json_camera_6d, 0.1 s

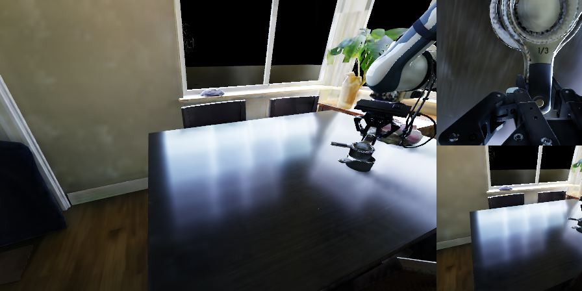R 594 -20 685, 9 85 52, -64 -35 69, 28. Camera 382, 0 -89 -45
{"arm": {"position": [0.594, -0.020, 0.685], "rotation": [-0.766, 0.393, -0.508, -0.635, -0.348, 0.689], "gripper": 0.028}}

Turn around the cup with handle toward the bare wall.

{"arm": {"position": [0.581, -0.036, 0.686], "rotation": [-0.526, 0.521, -0.673, -0.845, -0.232, 0.481], "gripper": 0.000}}
